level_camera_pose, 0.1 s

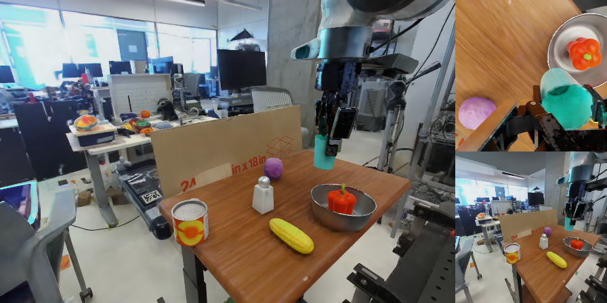R 206 153 441, -1 100 -1, -7 -1 -100, 48. Camera 293, 0 34 94, 100 1 0
R552538360499600499493499400048

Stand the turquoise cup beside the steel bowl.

R564538362499600500488500401008
